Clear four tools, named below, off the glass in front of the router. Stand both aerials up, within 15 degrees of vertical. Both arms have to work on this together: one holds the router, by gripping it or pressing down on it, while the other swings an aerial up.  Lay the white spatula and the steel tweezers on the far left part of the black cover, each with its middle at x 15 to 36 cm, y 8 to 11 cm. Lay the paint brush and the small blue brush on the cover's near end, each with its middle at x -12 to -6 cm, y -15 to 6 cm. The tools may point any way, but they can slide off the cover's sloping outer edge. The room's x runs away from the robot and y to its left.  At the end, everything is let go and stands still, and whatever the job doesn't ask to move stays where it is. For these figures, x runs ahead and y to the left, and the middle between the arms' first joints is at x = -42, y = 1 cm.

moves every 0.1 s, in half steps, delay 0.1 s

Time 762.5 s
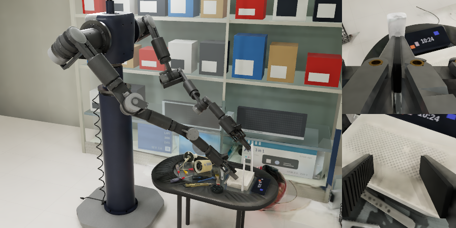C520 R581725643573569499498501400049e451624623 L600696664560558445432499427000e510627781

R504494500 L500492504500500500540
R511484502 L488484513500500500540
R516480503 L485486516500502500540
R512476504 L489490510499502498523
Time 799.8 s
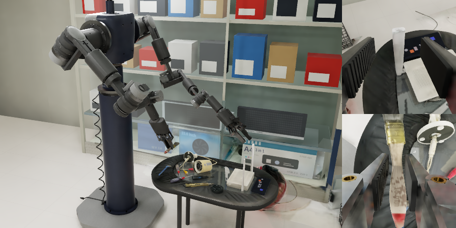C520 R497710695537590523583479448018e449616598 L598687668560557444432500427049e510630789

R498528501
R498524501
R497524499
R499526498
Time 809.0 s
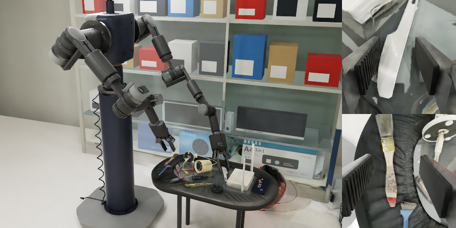C520 R497714696537590523583479448049e447618599 L570732669516576437403501476037e513621776

L496500501503502501500
L494500500503504501500
L497498499
L498500501
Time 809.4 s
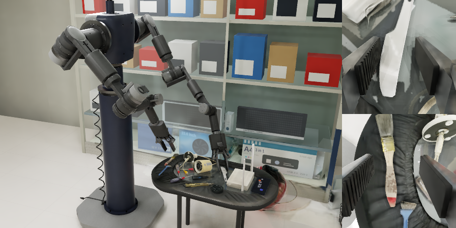C520 R497714696537590523583479448049e447618599 L569732670514576437402500478037e514621776

L499502503
hold
hold
hold
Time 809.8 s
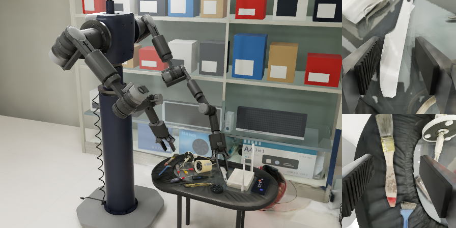C520 R497714696537590523583479448049e447618599 L568732669514576437402500479037e513621776

hold
L500502500500502500495
L500502500500502500495
L500500500500500500495
L500500500500500500495
L498506505502502499495
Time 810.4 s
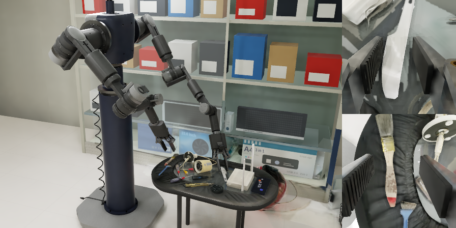C520 R497714696537590523583479448049e447618599 L569731669514576437402500479031e514621776

L500502500500500500495
L496502501500500500504
L496500501
L496502501
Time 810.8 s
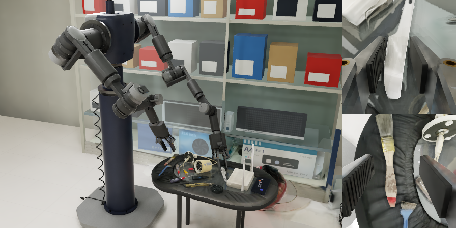C520 R497714696537590523583479448049e447618599 L569731669514576437402500479028e514621776

hold
L498500501500500500495
L500500500500500500495
L501502502500502500495
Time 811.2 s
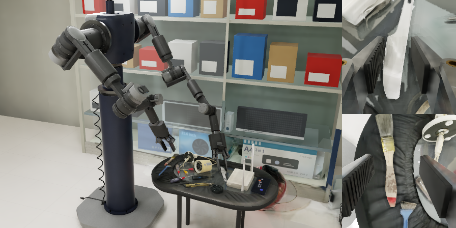C520 R497714696537590523583479448049e447618599 L568731669514576437402501479027e514621777

L500500500500500500495
L499500498500498500495
L498500501500500500495
L498500501500500500495
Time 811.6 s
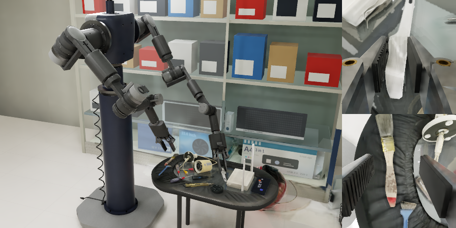C520 R497714696537590523583479448049e447618599 L568731669514576437402501479020e514621776

L500502500500500500495
L500502500500500500495
L506490493500500500509
L510482488
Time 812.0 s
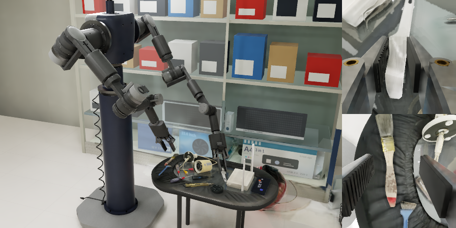C520 R497714696537590523583479448049e447618599 L568731669514576436402501480019e514621776

L510482488
L506478493
L501472497
L501474502
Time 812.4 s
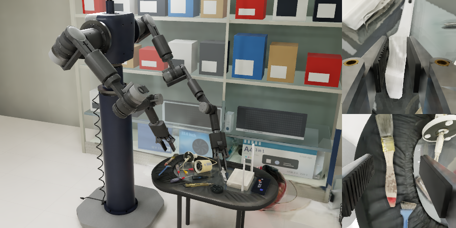C520 R497714696537590523583479448049e447618599 L569728668513577437402500479019e515620777

L501484502
L501494502e491510505
Le489510500
hold
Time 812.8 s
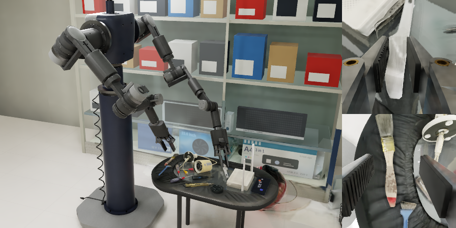C520 R497714696537590523583479448049e447618599 L570725669514577438402501480019e516622781

L499498496
hold
hold
hold
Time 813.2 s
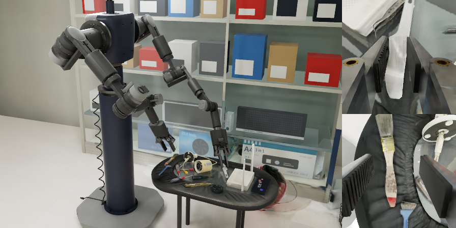C520 R497714696537590523583479448049e447618599 L570725669514577437402501480019e515623781

L503490503501498502500
L507480506
L510474509499498498500
L512476515499496498500e495518532
L510480516
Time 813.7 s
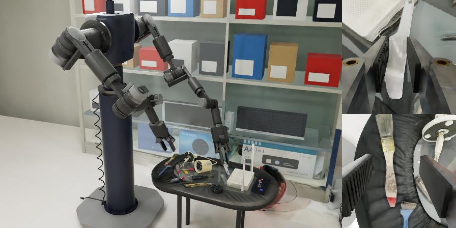C520 R497714696537590523583479448049e447618599 L571720669515577437402501478019e516623785

L506486511499496503500
L510484511
L513482517500496500500
L515480518500494500500e495512521
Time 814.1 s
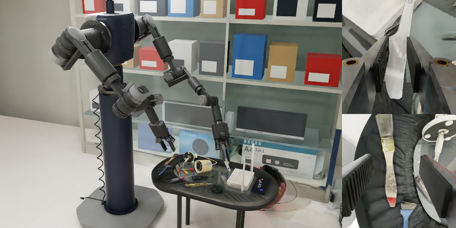C520 R497714696537590523583479448049e447618599 L573716672515576437403500476019e516626789

L509488514
L510488511500496500500
L514486516500494500500
L515484518500494500500
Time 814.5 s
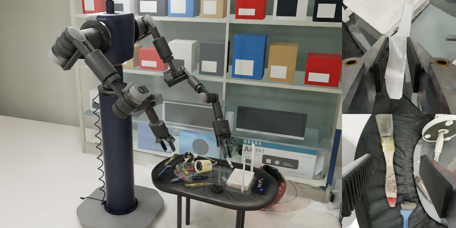C520 R497714696537590523583479448049e447618599 L575713674518577438404500472019e516627793

L514488514
L514490516499496498500
L518488519499494498500
L518490521500494500500
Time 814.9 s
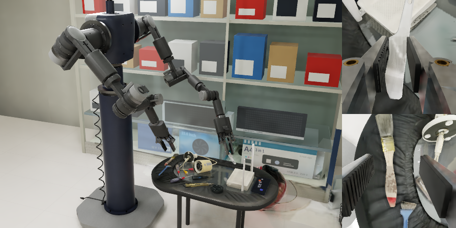C520 R497714696537590523583479448049e447618599 L578710678520576439405500469019e516628796

L514494514
L514496514500496500500
L517496517500494500500
L520496520500494500500
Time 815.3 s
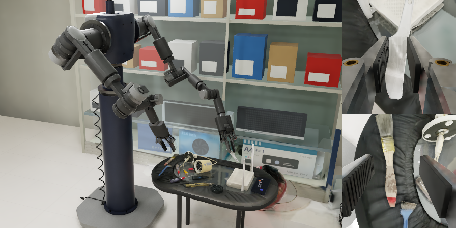C520 R497714696537590523583479448049e447618599 L581709681522576439406500466019e516628799

L517496517500494500500
L517500517500494500500
L520504518500494500500
L522506520500494500500
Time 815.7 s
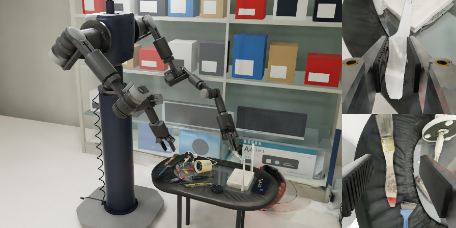C520 R497714696537590523583479448049e447618599 L585708685525576440408500462019e516629800

L514506514
L513510512500496500500
L518514515500494500500
L520518514501494502500
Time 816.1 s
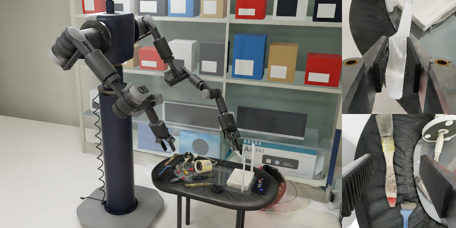C520 R497714696537590523583479448049e447618599 L589710688527576441409500458019e516629801

L514514510
L512514504502498499500
L511522502
L511524502500498500500
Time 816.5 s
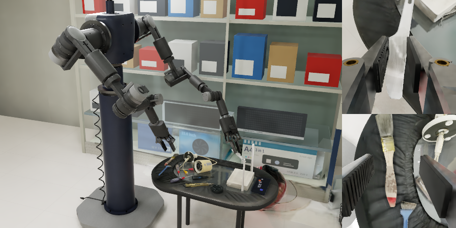C520 R497714696537590523583479448049e447618599 L590714690528577443410499456019e516629800

L511518502
L508520497
L507524495
L505524496
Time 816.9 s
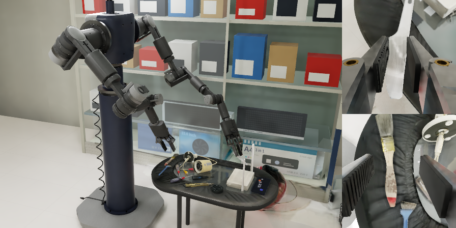C520 R497714696537590523583479448049e447618599 L593720690529577443411500455019e517627796

L502524495
L499526492
L498516494
L498512494
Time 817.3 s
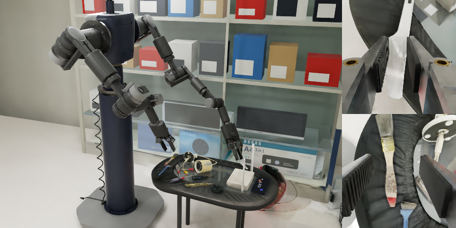C520 R497714696537590523583479448049e447618599 L593725689529577443411500455019e517625791

L500516494
L499516496
L500512500
L499508503500500500495
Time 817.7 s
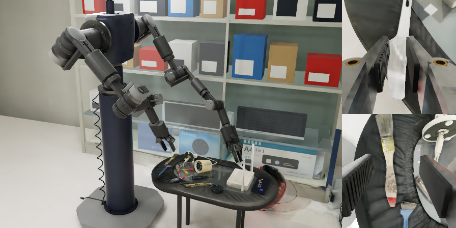C520 R497714696537590523583479448049e447618599 L593728689529577443411500455018e517624788

L497506503500500500495
L500500500500500500495
L500500500500500500495
L500500500500500500495
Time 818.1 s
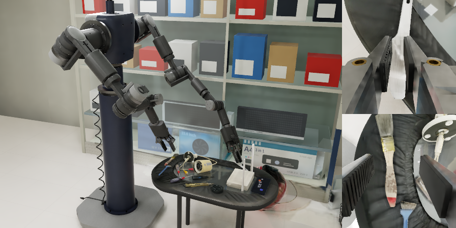C520 R497714696537590523583479448049e447618599 L593728689529577443411500455011e517623788

L501502502500500500495
hold
hold
hold
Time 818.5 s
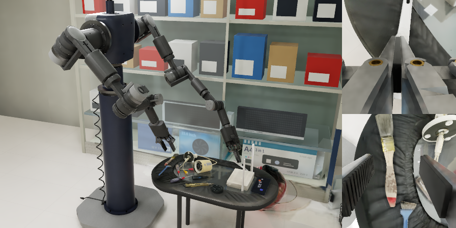C520 R497714696537590523583479448049e447618599 L593728689529577443411500455000e517624788

hold
L500488500
L500476500
L499478503
L500476500500500500540
